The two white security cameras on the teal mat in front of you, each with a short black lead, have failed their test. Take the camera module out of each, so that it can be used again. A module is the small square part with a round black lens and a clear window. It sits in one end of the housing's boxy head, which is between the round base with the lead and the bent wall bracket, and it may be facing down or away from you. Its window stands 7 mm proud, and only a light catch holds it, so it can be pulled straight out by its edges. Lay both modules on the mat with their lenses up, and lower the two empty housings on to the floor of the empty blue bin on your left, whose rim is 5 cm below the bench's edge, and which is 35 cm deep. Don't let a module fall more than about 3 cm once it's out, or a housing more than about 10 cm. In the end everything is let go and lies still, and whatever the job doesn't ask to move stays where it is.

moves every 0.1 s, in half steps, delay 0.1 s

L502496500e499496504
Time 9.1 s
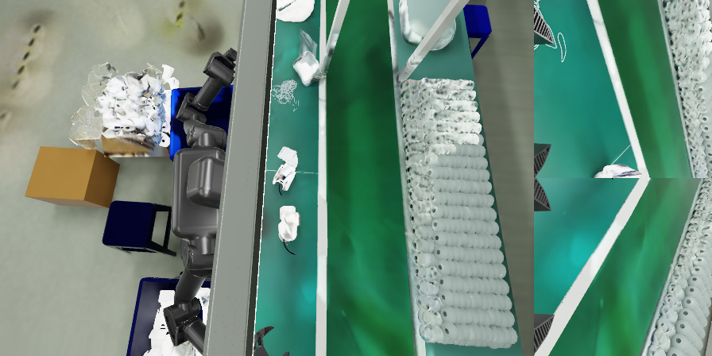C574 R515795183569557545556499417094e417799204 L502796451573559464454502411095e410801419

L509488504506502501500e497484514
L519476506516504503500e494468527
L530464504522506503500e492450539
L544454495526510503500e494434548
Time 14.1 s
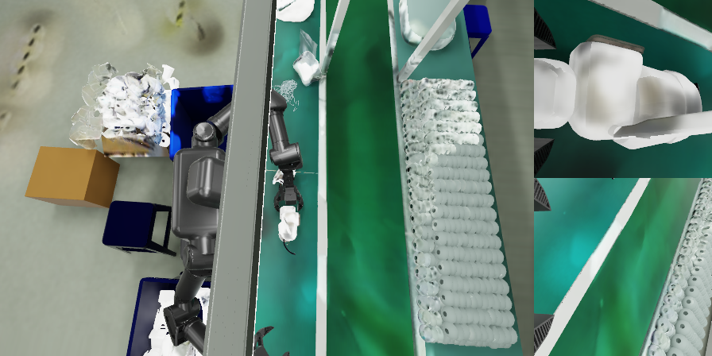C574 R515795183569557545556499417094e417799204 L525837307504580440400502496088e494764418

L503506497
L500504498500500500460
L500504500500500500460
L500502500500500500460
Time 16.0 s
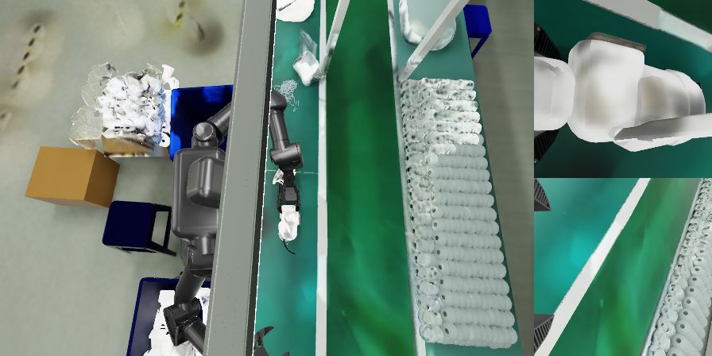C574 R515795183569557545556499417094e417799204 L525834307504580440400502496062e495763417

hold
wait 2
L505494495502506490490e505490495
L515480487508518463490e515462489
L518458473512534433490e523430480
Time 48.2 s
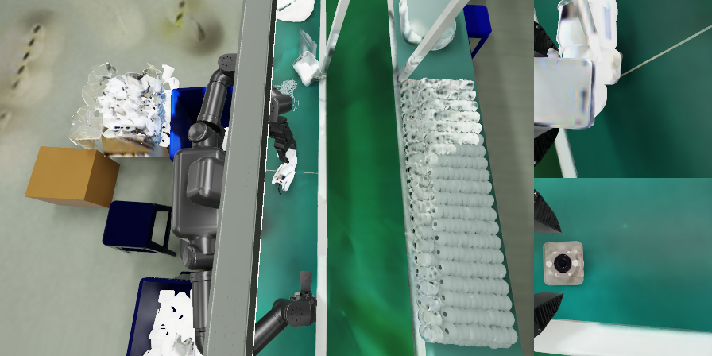C574 R537838210500600500600500497061e462747182 L527815370531592475547508588064e460746441

L389450378408474540490e397542523
L404400373391464540490e373544518
L441356395386456537490e366540506
L479334436391454530490e369536492
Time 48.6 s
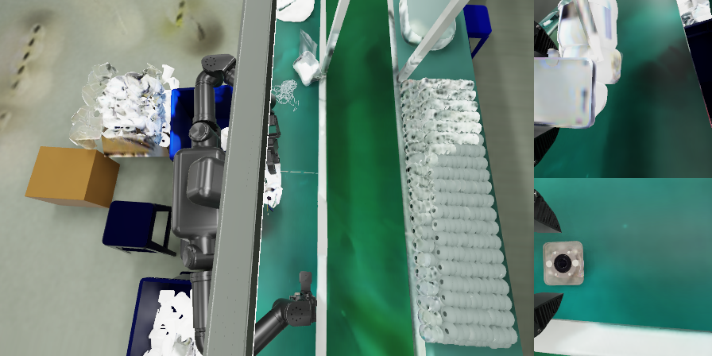C574 R537838210500600500600500497061e462747182 L508799346521561424519574564064e439753444

L509340479406454521490e383530483
L522372513427460515490e406520480
L515426517455474509490e440510485
L505476507483490504490e475504493
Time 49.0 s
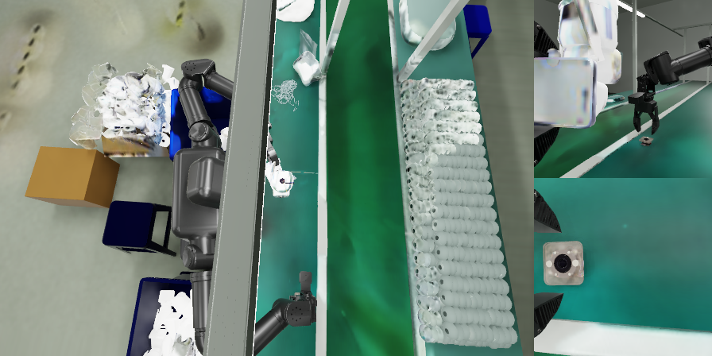C574 R537838210500600500600500497061e462747182 L510769342542512410496599511064e418759442

L497496497
L497500497
L497498497
L497498497
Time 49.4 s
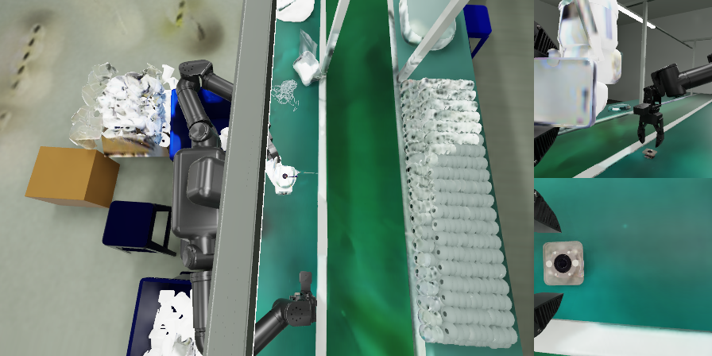C574 R537838210500600500600500497061e462747182 L511767343544508411494600506064e416759441

L497498497
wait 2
R498500508504502499500e492508498
R494496527517508497500e478520495
R491490560532516495500e465536492
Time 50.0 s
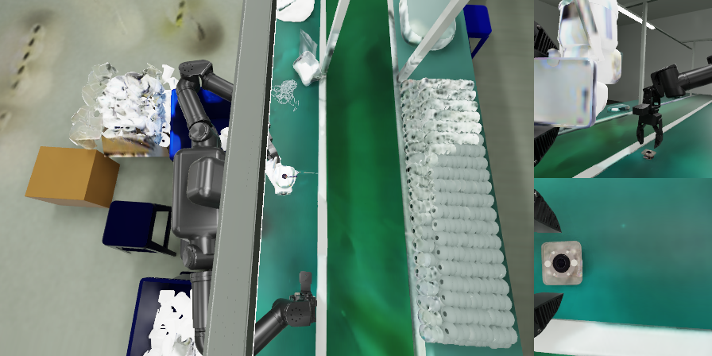C574 R537838211500600503600500496061e461749182 L510767343544508411494600506064e416759441

R492480592547520492500e454554494
R494466625559522490500e449574497
R501444660572520489500e453596508
R504412683580516489500e463610521
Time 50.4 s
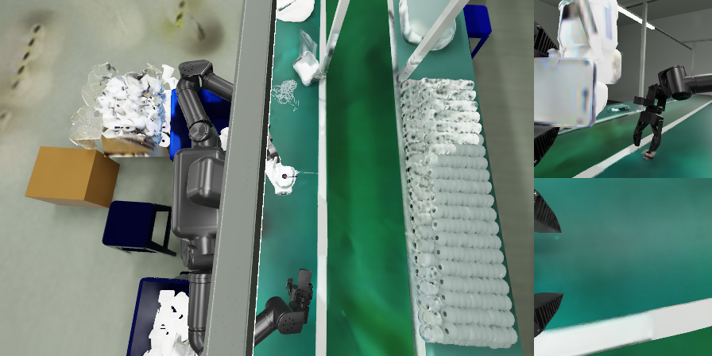C574 R535833233508592539598500480061e452762182 L510767343544508410494600506064e416759441

R503382695584510489500e480620535
R494350699586500490500e500624549
R481324692584490489500e518618561
R463308672578482488500e534608571
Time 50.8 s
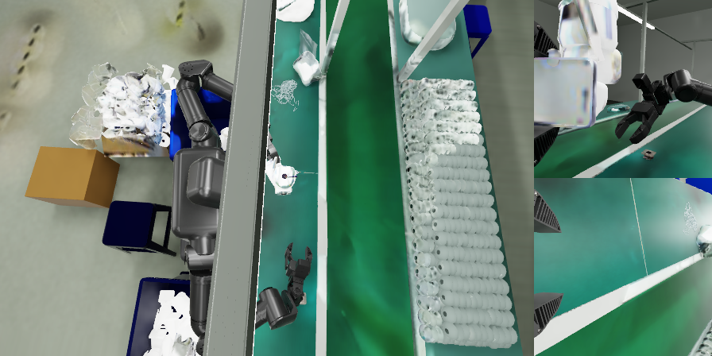C574 R534807273515552584597508477061e449785189 L510767343544508410494600506064e416759441

R444308646570476486500e545594575
R432322616560474486500e550574574
R431350585547476490500e549554566
R439388556533480491500e540536552
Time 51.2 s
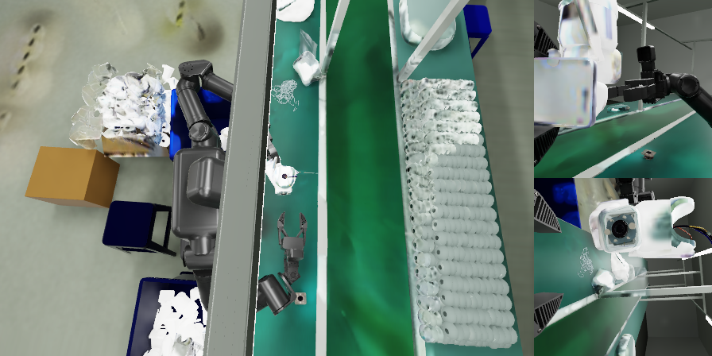C574 R523769301502505600600507498061e456803203 L510767343544508410494600506064e416759441

R461436530518486494500e526520532
R483476513507494497500e512508513
R497496503
hold
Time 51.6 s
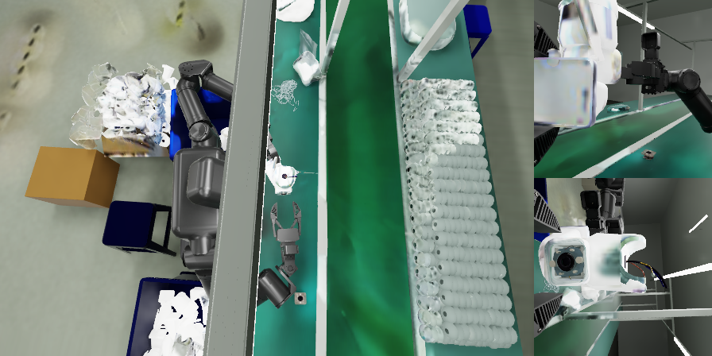C574 R516758307494493600600504506061e461808210 L510767343544508410494600506064e416759441

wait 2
R498498508501500496500
R499496514502500492500
R498496518502500490500
R496498518500500490500
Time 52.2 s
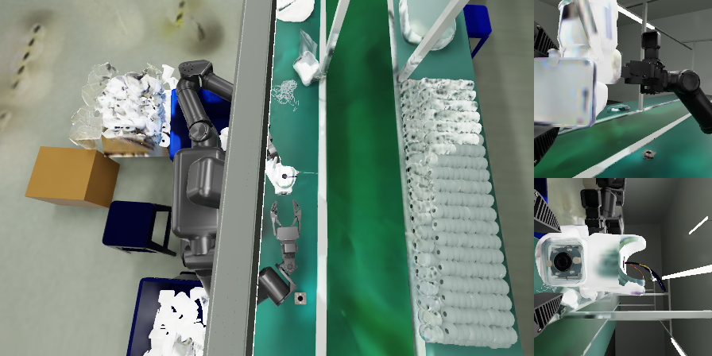C574 R516757309494493600600500506061e462808211 L510767343544508410494600506064e416759441

R496498520500500490500
R496496520502500490500
R496496518502500492500
R499498516499500494500
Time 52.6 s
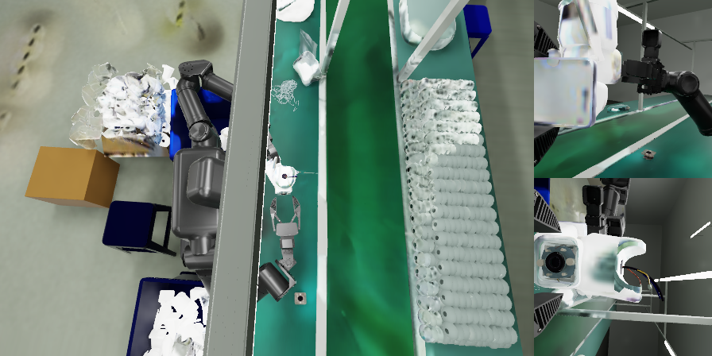C574 R515757312494492600600493506061e463809212 L510767343544508410494600506064e416759441

R500498510499500494500
R498498508
R497500503500500498460
R500500502500500498460
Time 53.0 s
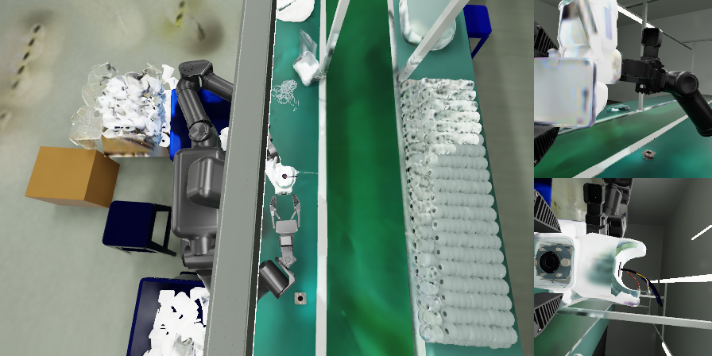C574 R515756314494493600599490505058e464810213 L510767343544508410494600506064e416759441

R500500500500500500460
R500500500500500500460
R500502500500500500460
R500502500500500500460
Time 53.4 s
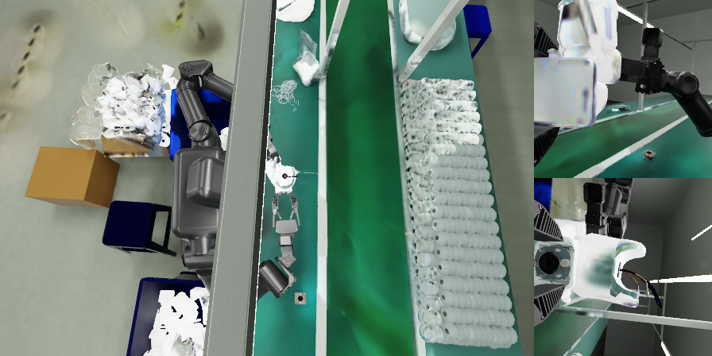C574 R515756315494492600599489505044e464810213 L510767343544508411494600506064e416759441

R500502492
R501502486
R501502484
R503502484
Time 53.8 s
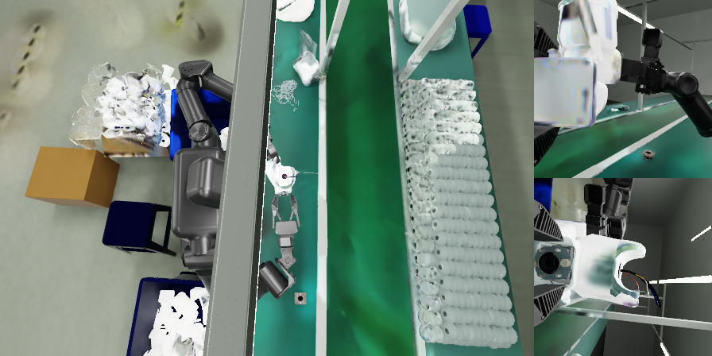C574 R515756313493492599599489506044e463810213 L510767343544508410494600506064e416759441

R503502484
R503502484
R503500486
R503500488
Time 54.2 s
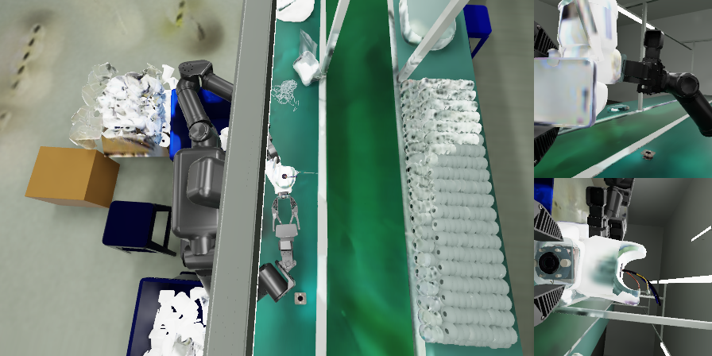C574 R515757311493492599599489506044e461809212 L510767343544508410494600506064e416759441

R503500488
R503502488
R504502491
R504500491
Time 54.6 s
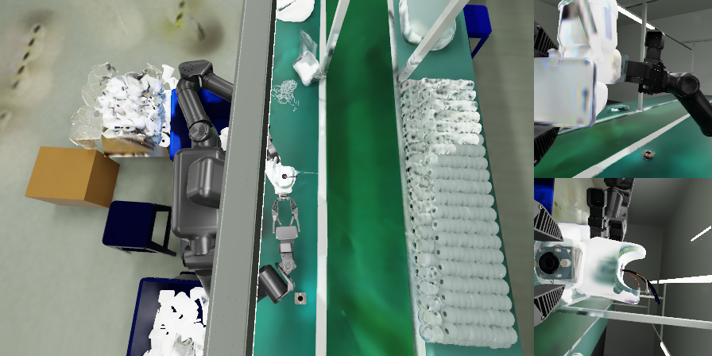C574 R515757309493492599599489506044e460809211 L510767343544508410494600506064e416759441

R502500490
R502500492
R501500494
R502500492
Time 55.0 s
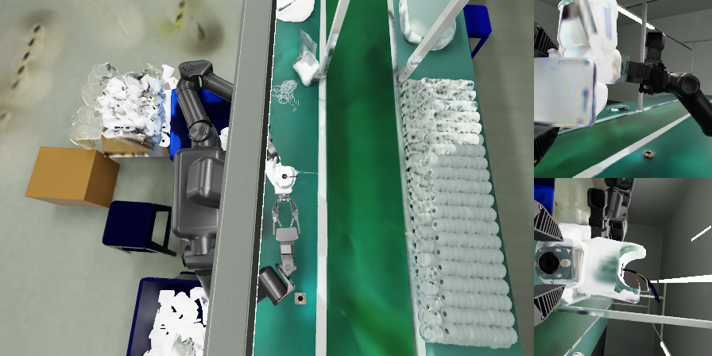C574 R515757308494492600599489506044e460809211 L510767343544508410494600506064e416759441

R502502490
R502502490
R504500491
R504500491
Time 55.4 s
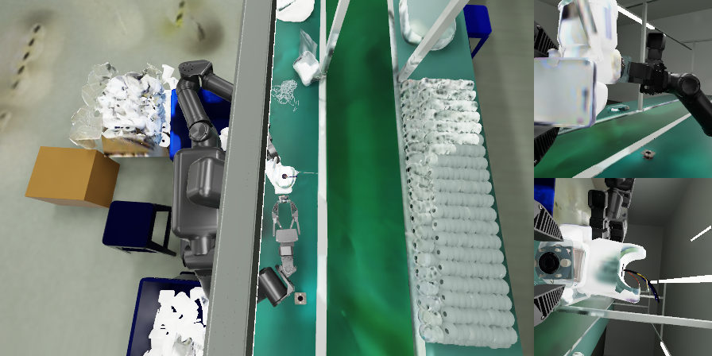C574 R515757306494492599599489506044e459809210 L510767343544508410494600506064e416759441

R502500490
R501500494
hold
hold
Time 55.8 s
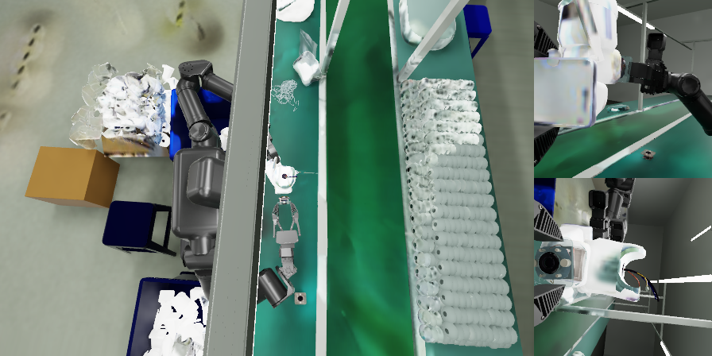C574 R516757305494492600599489506044e458808209 L510767343544508410494600506064e416759441

hold
R508516493496504501490e493496492
R520558484482510506490e479486475
R534614466463516510490e461468455
R538664439444522515490e450448436
R532698407428524519490e442426426
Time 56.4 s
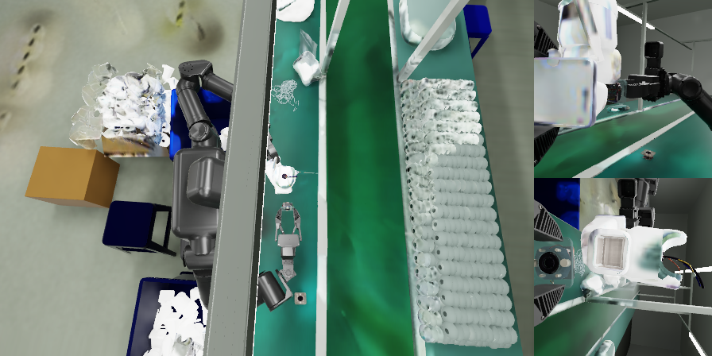C574 R521774300502511599600494498044e453803203 L510767343544508410494600506064e416759441

R517714375418522519490e447406421
R496708348410516518490e461388426
R480688328406508519490e481378435
R471654322409498515490e507376448
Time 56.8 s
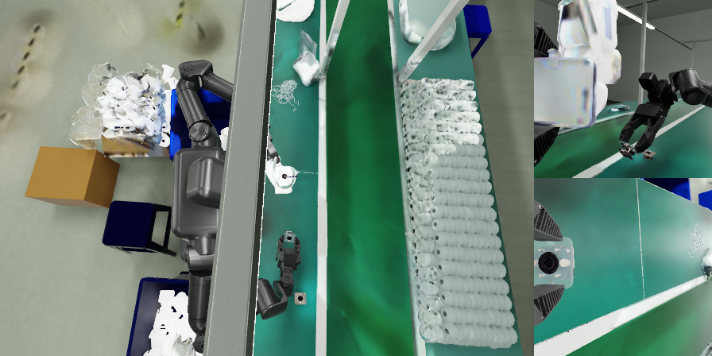C574 R524816272511567573599501485044e444784188 L510767343544508410494600506064e416759441

R472616333416490511490e526382463
R478584354423484508490e544394477
R486556384435480507490e555414489
R493536417450478504490e555436500
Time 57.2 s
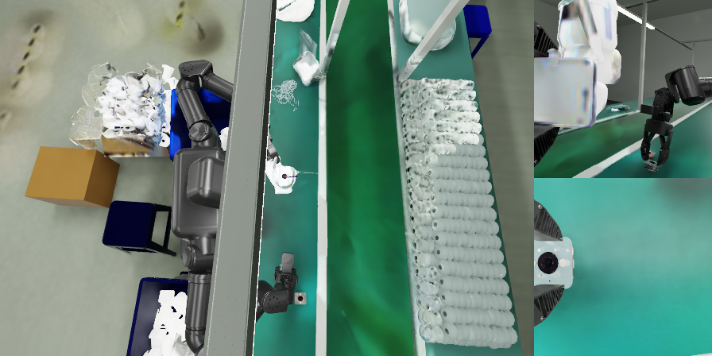C574 R520838239502597523600499493044e450762181 L510767343544508410494600506064e416759441

R502522445465482503490e546458504
R500512471479490502490e532478505
R500504490492496500490e514492503
hold
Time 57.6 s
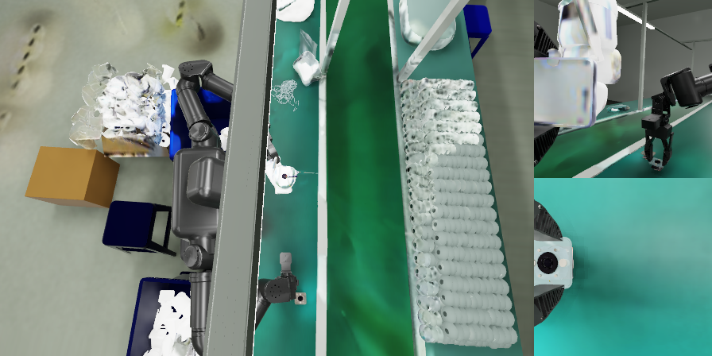C574 R520842229500600501600500503044e457753181 L510767343544508410494600506064e416759441

hold
hold
hold
R500506500
R500510500
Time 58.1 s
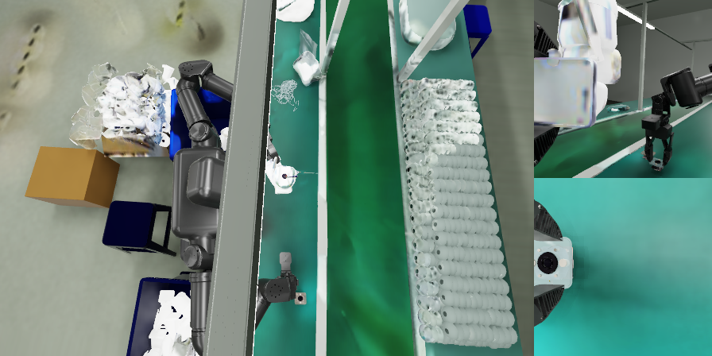C574 R520842229500600500600500503044e458753181 L510767343544508410494600506064e416759441

R500514500
R498516498
R498512498
R498510498
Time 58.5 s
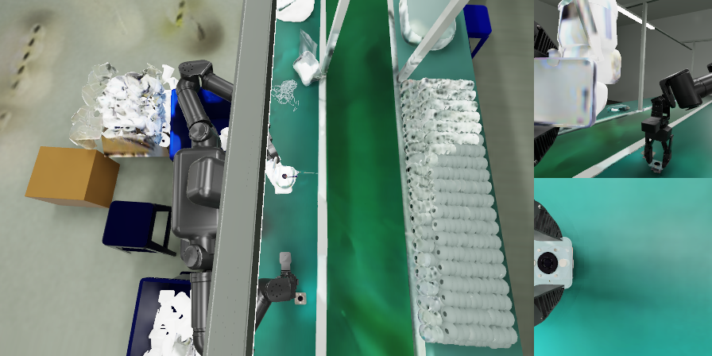C574 R520844229500600500600500504044e459753181 L510767343544508410494600506064e416759441

R500506498500500500519
R498504500500500500519
R498502500500500500516
R498502498500502500507
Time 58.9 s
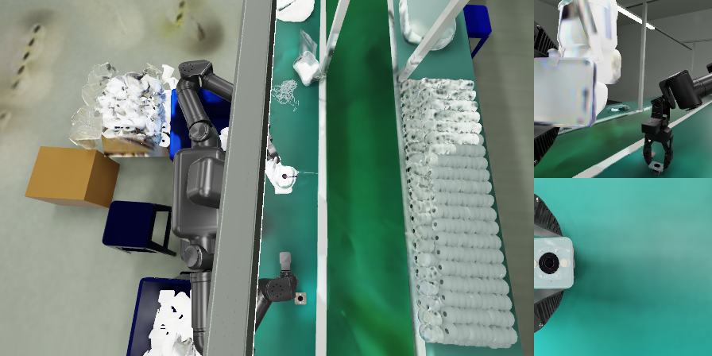C574 R520845229500600500600500504057e459753181 L510767343544508410494600506064e416759441

hold
hold
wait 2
R500490500
R500480500
